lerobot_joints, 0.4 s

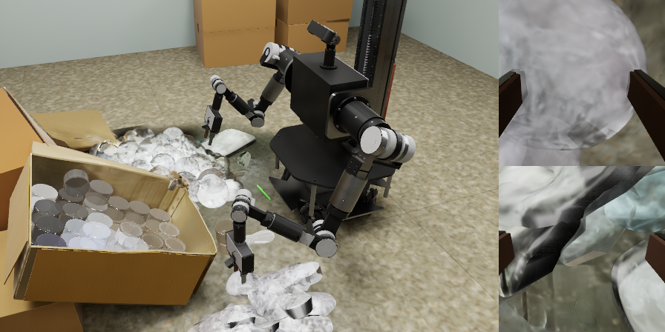R joints 112 -71 -81 -116 21 123 1, 392 -476 199, 28 0 -96, -2 -100 0, 74. L joints -115 -84 114 -96 -17 116 -34, 529 419 149, 1 0 -100, 10 -100 0, 57. Camera 881 1466 1391, -29 -77 -56, -94 35 0
{"right_j1.pos": 111.9, "right_j2.pos": -71.0, "right_j3.pos": -81.0, "right_j4.pos": -116.1, "right_j5.pos": 21.3, "right_j6.pos": 123.2, "right_j7.pos": 1.4, "right_grip.pos": 100, "left_j1.pos": -114.9, "left_j2.pos": -84.4, "left_j3.pos": 114.4, "left_j4.pos": -96.2, "left_j5.pos": -16.5, "left_j6.pos": 116.1, "left_j7.pos": -34.1, "left_grip.pos": 77}

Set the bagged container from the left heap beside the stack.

{"right_j1.pos": 111.9, "right_j2.pos": -71.0, "right_j3.pos": -81.0, "right_j4.pos": -116.1, "right_j5.pos": 21.3, "right_j6.pos": 123.2, "right_j7.pos": 1.4, "right_grip.pos": 100, "left_j1.pos": -114.9, "left_j2.pos": -84.4, "left_j3.pos": 114.4, "left_j4.pos": -96.2, "left_j5.pos": -16.5, "left_j6.pos": 116.1, "left_j7.pos": -34.1, "left_grip.pos": 51}
